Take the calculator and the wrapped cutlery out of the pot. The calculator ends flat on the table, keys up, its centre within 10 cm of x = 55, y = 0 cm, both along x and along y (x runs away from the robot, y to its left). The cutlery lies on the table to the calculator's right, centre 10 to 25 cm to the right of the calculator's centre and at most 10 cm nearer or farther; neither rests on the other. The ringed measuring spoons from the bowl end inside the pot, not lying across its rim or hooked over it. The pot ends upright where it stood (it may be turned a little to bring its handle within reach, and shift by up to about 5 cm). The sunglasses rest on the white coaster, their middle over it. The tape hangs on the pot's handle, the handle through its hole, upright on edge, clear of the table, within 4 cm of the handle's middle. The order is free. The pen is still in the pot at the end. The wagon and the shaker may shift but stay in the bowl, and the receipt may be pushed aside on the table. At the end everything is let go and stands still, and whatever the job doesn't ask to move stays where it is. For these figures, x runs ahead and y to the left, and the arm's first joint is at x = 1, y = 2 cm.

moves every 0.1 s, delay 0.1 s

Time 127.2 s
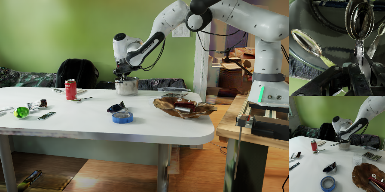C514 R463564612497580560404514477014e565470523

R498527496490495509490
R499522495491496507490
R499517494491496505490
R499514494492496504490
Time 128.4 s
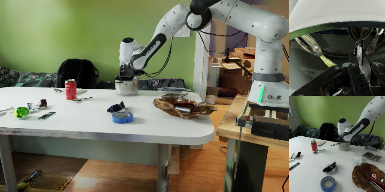C514 R464575610486588545405501470014e568471530

R498504498498499503490
R498504498498499503490
R500504498498499502490
R501503499
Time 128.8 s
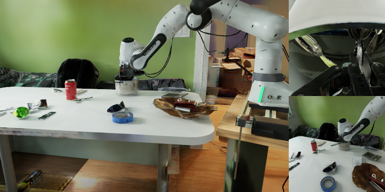C514 R463576609485588544405499470014e568471530

R502503499
R503503498
R503503498
R503502498
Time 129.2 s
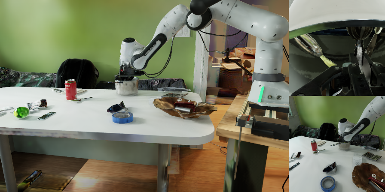C514 R463576610483588544405497469014e568471531

R502502498
R501502499
R500502499
R500502499
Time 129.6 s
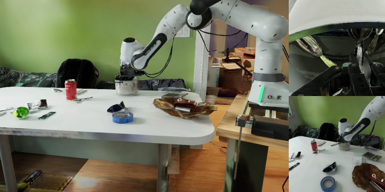C514 R463576609484589543405498469014e568471531

R500502499
R500502499500500500515
R500502499500500500515
R500502499500500500515
R498499501501500500507
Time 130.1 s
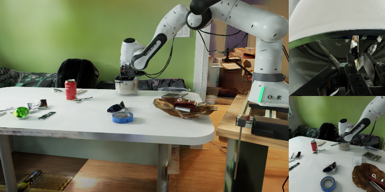C514 R464577609484589543405498469025e568471531

R496496501
R495495502
R495495502
R495495502
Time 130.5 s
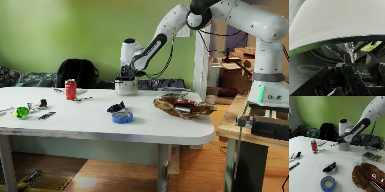C514 R464577609485589543405498469029e568471531

R496495502
R496495502
R496496502
R499494502
R502491501
R506483500
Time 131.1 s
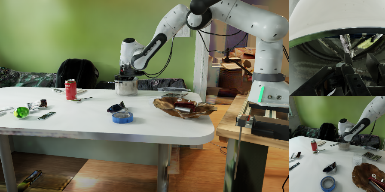C514 R463576608484589543405498469029e568470531

R509474499
R514464497
R518457494
R521453489
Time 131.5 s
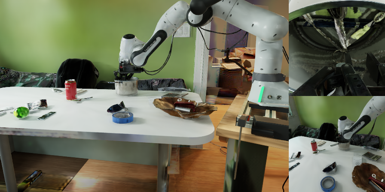C514 R461568609482588544405496469029e569466530

R524452484499500497500
R526460473499501496500
R528469463499501496500
R527481465499501495500
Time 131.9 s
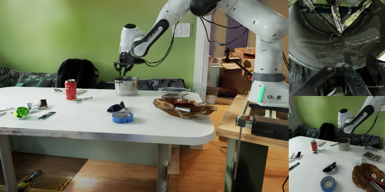C514 R462554605480587544406494468029e572454527

R527490460499503496512
R527496458500505496512
R527498455501506497510
R524499465501505497500
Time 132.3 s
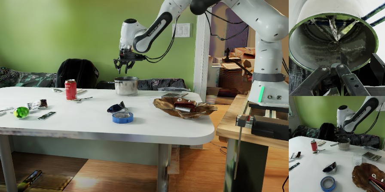C514 R464550593481588543406496467041e574446521

R523497464501506498500
R524496463501506498500
R524496459501507498500
R523496467501506498500
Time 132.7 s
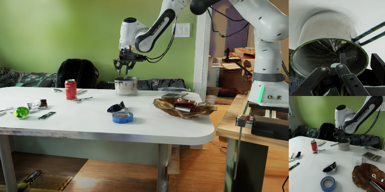C514 R465550581482588544405496470041e575441514

R523496465501506497500
R523495464501507497500
R523495460501507498500
R521496468501506498500
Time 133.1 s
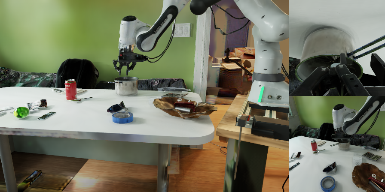C514 R467549569484588545404497473041e576437508

R522497467502506498500
R522497466502507498500
R522498461502507498500
R520498469502506498500
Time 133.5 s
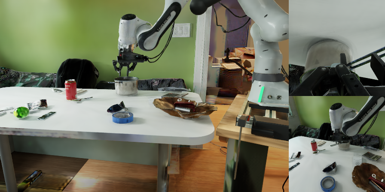C514 R469549557486588545403497477041e578434503

R520499468502506498500
R520501468503506499500
R521503463503507499500
R519503472502506499500
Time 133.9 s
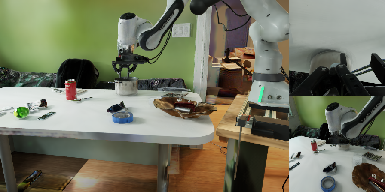C514 R470549545488588546402497480041e579433498

R519503470502506498500
R519504469503506499500
R519505464503507499500
R517504471503506499500
